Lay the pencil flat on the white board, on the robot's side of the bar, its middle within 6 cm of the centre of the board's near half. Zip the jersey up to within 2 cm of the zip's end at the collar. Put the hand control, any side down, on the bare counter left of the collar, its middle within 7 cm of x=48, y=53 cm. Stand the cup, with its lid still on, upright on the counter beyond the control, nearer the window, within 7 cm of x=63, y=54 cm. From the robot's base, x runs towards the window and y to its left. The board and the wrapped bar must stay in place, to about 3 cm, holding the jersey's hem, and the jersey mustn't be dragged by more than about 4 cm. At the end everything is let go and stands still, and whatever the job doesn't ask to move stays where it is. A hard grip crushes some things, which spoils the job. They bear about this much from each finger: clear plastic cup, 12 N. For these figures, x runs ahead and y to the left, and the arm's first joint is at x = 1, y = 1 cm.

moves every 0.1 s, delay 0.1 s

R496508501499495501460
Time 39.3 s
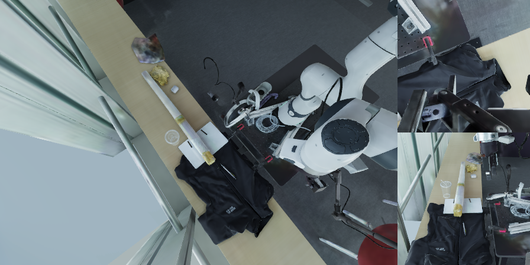C574 R593655255533593485525476406088e651574353

R492516501499490502460
R482533503497479504460
R474548504497471506464
R468562506496463507474
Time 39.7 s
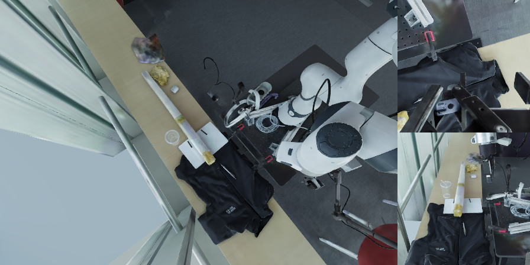C574 R591659255533594487537475411060e648574351

R465569506495459507484
R465572505495456507494
R464572505495455508500
R464571504495454508500
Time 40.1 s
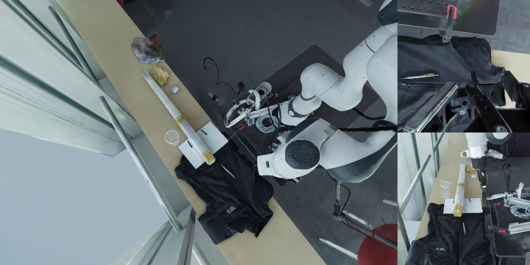C574 R580679257529595495571475434039e639574343

R464570504494454508500
R464570505494454508500
R464570505494454508500
R464570506494454509500
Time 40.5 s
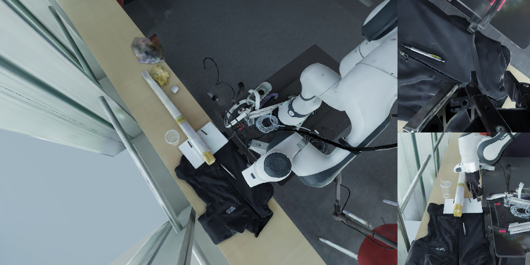C574 R570700258522597501594479474039e627576333

R464569505495454509500
R464569506495454509500
R463569506495454509500
R464565506495456508500
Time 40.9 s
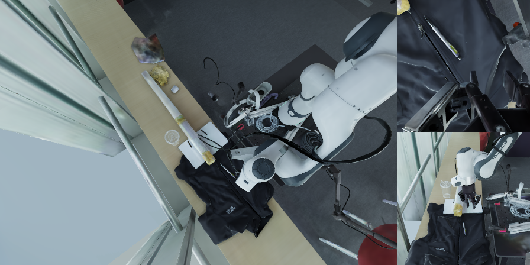C574 R558723260511599504596488526039e615582322

R464562507495459507500
R468552505495464506500
R472544502496469505500
R478531498497477504500
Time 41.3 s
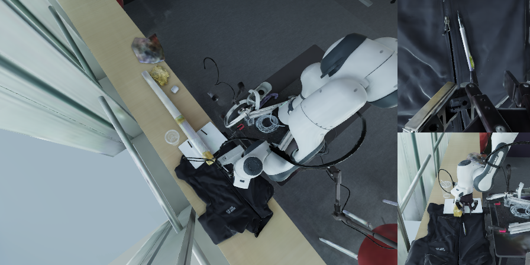C574 R549741263504600503580496560039e604589316

R483522496497482503500
R488512495497489502500
R492505495498493502500
R494500496499496502500
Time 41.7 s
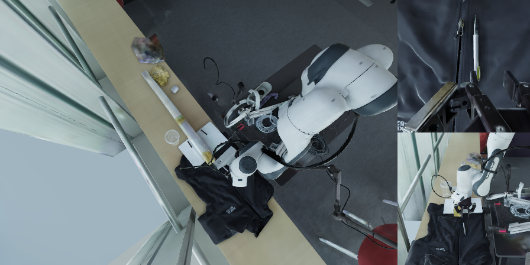C574 R546747263502600501572498570039e599593314

R495498497499497501500
R496498497
R497499498
R497499499
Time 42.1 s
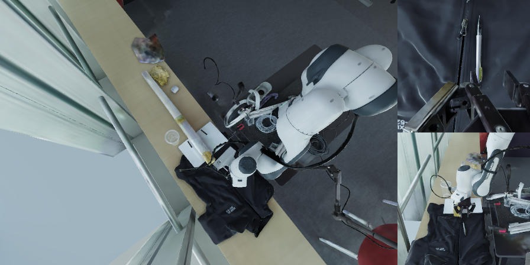C574 R546747262501600501571499571039e599594313

R498500500
hold
hold
hold
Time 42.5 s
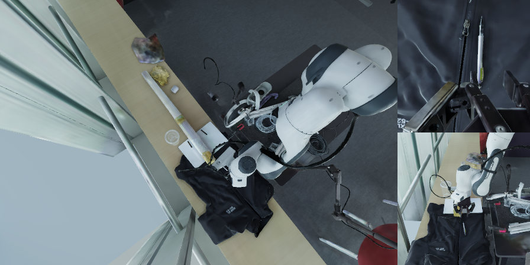C574 R545746262501600500570499571039e599594314

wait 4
R500512500500500500491
R500523500500500500491
R500543500500500500494
R499558500
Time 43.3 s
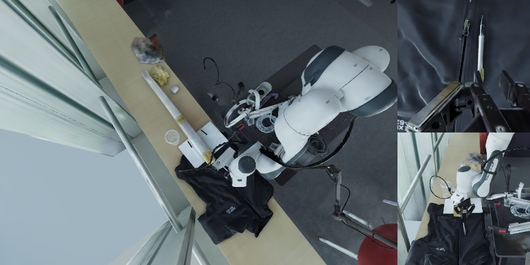C574 R546749262500600500570500572030e597596313

R498563500
R496562499
R495549499
R494536498
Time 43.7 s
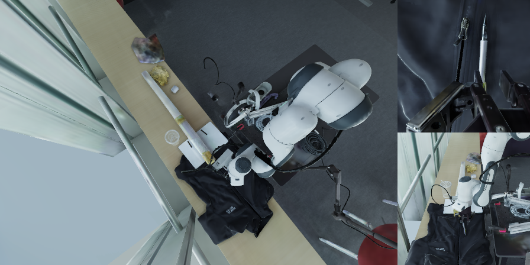C574 R547766262501600499569499572030e590606307

R494520498
R494508498
R495502499501501502470
R495503499501501502470
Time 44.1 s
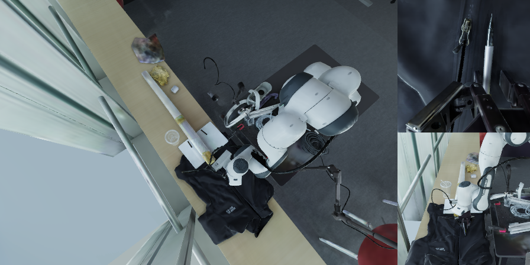C574 R546773262502600499569499572028e586612305

R496503500501501501474
R497503500501501501484
R498503501501501501491
R499503501501501501491
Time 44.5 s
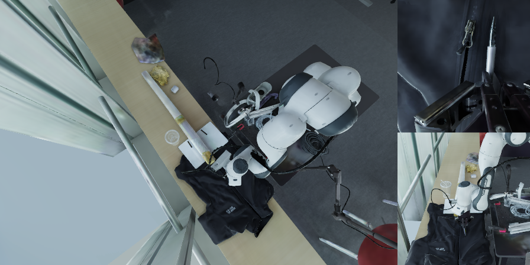C574 R546773261501600499569500572009e586612305

R499503501501500501491
R499502501
R499502501
R499502501
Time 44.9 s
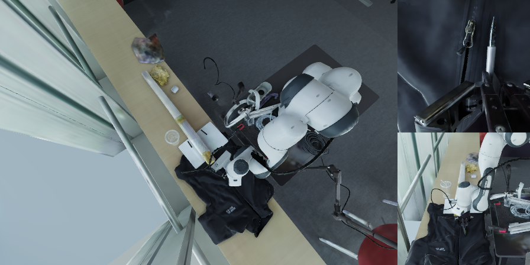C574 R545773261500600500569500572009e587612304

R499502501
R502494503
R505486505
R506474506
R507462507
R509458507
R511458508
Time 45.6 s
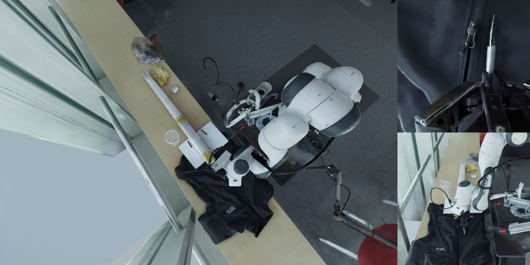C574 R544770261499600500569501572009e588610304

R513465509
R514473510501500497491
R514480509502500497491
R513483509501500497491
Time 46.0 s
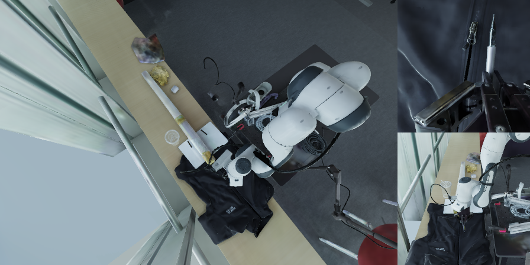C574 R544765261498600499569502572009e590606306

R513484508501500497491
R512484507
R510484505
R505485503
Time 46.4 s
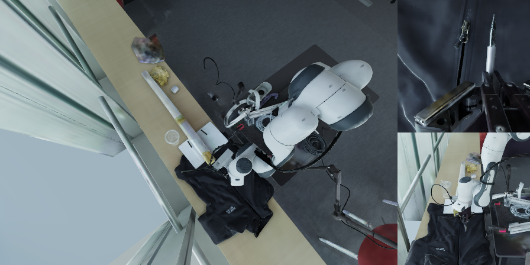C574 R547764263500600500569500572009e591605307

R502489502
R500495501
hold
R499503498
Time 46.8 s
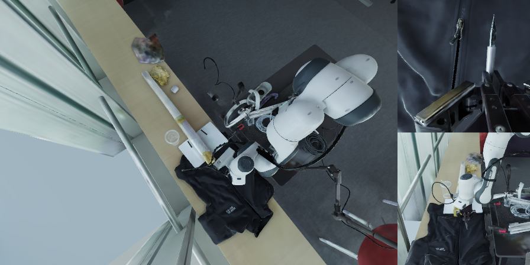C574 R548760264501600500570499572009e593601310

R499504498
R498504498
R498504498
R498504498
R498504498
R498504498
R497503498
R497502497
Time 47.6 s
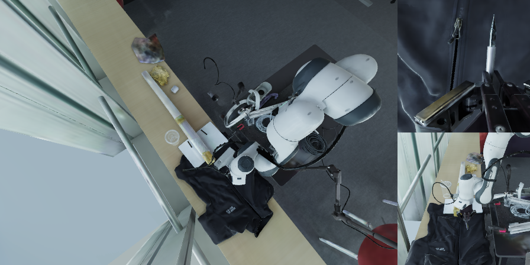C574 R548760264501600500569499572009e592601310

R496501497
R497501498
R498501499
hold
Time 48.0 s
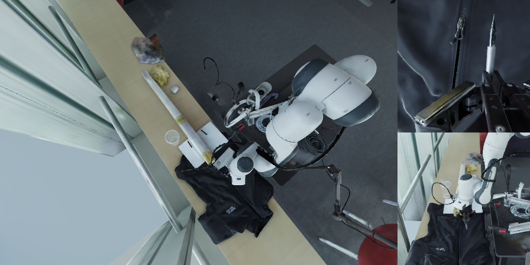C574 R548761263501600500569499572009e592602309

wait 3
R495499510
R491499520
R481499541
R475499558
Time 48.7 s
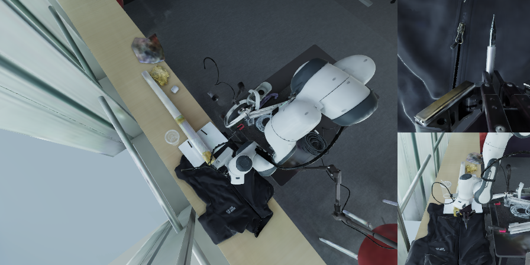C574 R545761265501600500569499572009e591602311

R470499574
R469497582
R469495584500500500491
R471494582
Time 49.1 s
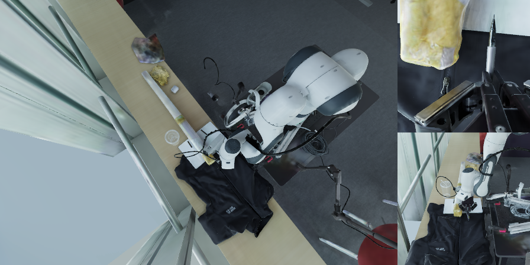C574 R534762287501600501570499571009e585602320

R475494573
R478496566499500500491
R488509542
R496522521
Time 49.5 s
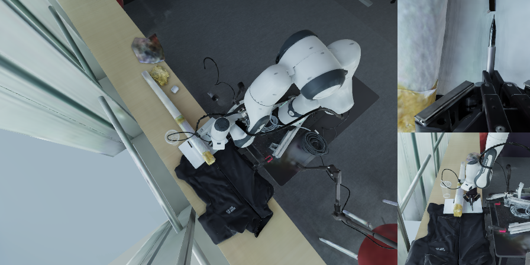C574 R524762311501600500571499570009e580603333

R502527502
R503528493
R501519493
R499510495
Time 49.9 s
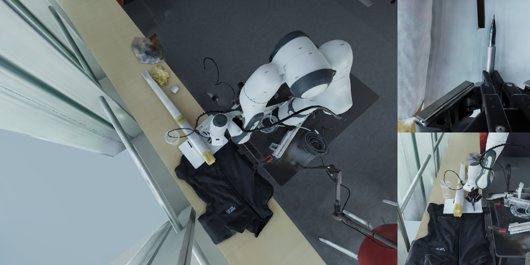C574 R524769315501600500571499571009e577606336

R498503496
R498501496
R499501496
R500501497
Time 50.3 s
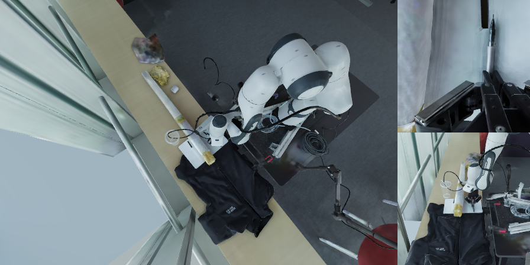C574 R523770315501600499570500571009e575608336

R501501498
R501501499
hold
hold
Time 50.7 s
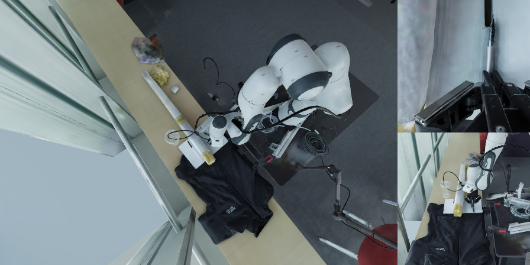C574 R523770314501600500570500572009e575608335

hold
R501501501501500500532
R501500501501500500532
R500500501501500500530
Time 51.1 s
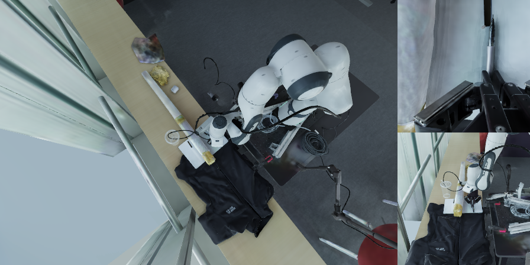C574 R523770314501600500570500571015e575608335

R500500501500500500520
R500500502500500500511
R499499502
R499499502
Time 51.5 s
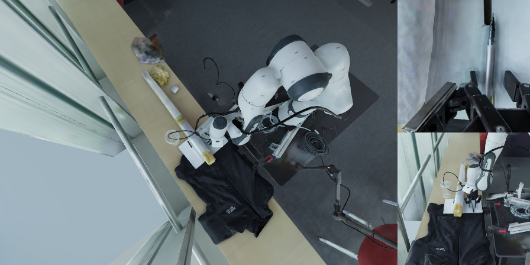C574 R524771314501600500570499571041e575608334

hold
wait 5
R501488498
R502477497
R505456488500502500500
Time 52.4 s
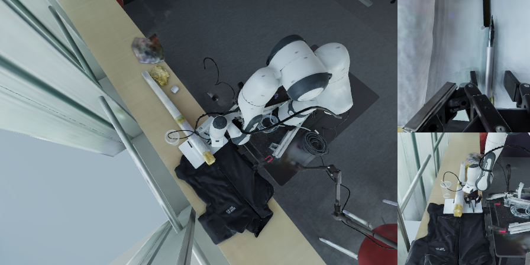C574 R523770314500600500570500571041e576608334

R510438480500504500500
R519444457500505498500
R527457437501506498500
R531476421501506497500
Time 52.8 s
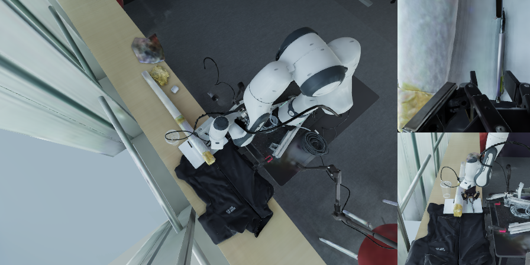C574 R521758306498600499572502569041e581601333

R532491412501506497500
R529499411501507497500
R522502413501507497500
R514517429501507497500
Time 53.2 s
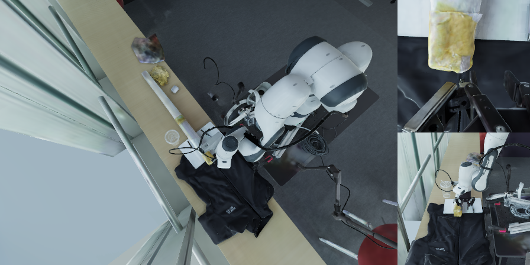C574 R530754280498600499575502567041e587599322

R508531445502506498500
R502544470502505498500
R498551488502504498500
R495545498502503498500
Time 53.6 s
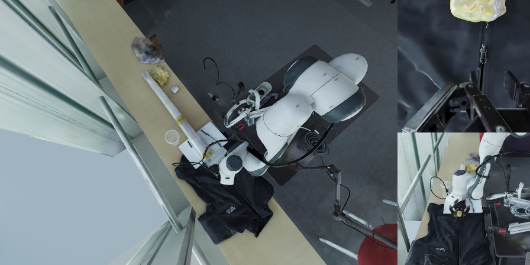C574 R534760263499600499577501564041e586605313

R494536500
R495522498
R497511495
R498504495
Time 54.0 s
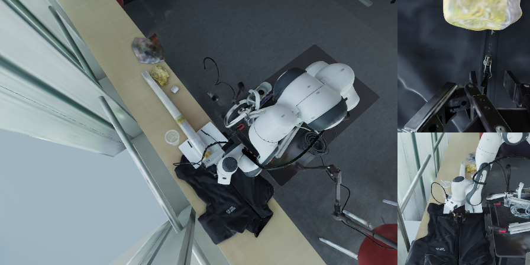C574 R533770264501600500578499563041e582613310

R499501495
R500501497
R502502499
R502502501
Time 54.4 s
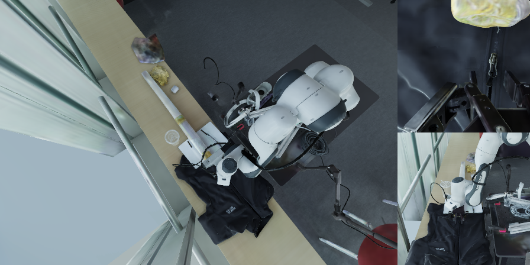C574 R532771262500600500578500562041e582614309

R501501502
hold
hold
hold
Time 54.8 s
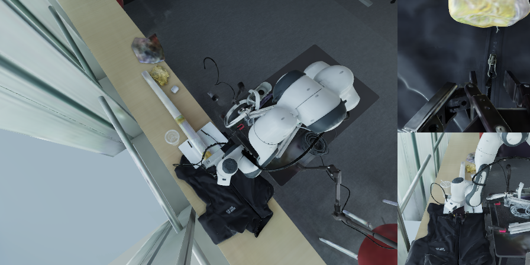C574 R532771263500600501578499562041e582614308

hold
hold
R501500499499500500460
R501500499499500500460
R501500499499499500464
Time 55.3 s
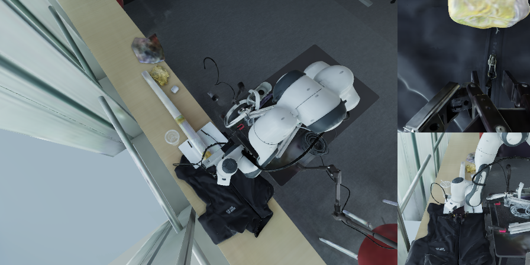C574 R532771263500600501579499562032e582614308

R501500499500499500473
R501500500500499500483
R501500499500499500483
R501500499500499500483
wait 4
R507499492
R513499485
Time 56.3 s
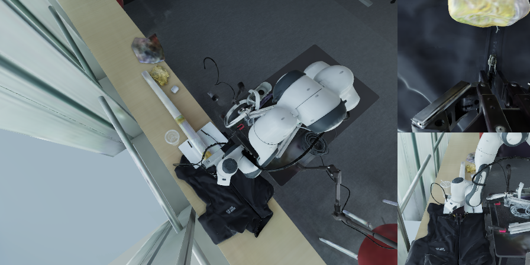C574 R533771262501600501579499562017e582614308

R520499475
R526499468
R528499464
R529498463
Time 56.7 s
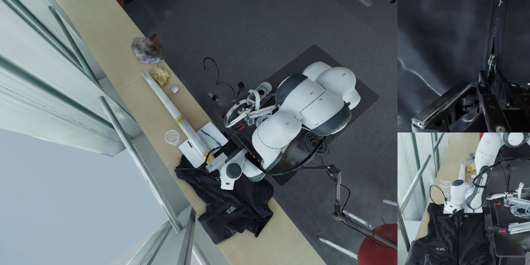C574 R538771256501600500578499563017e585614305

R527498463
R526498464
R525498464
R524499464
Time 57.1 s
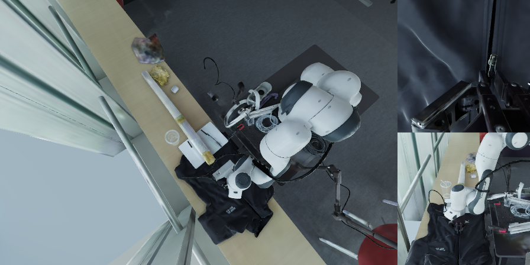C574 R548771245501600500577499563017e589614300

R523499463
R523499462
R523500462
R523500462
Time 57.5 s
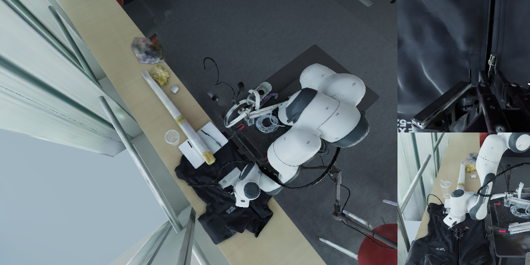C574 R556770235501600500577500564017e594615295

R523500462
R523500462
R524500462
R524500462
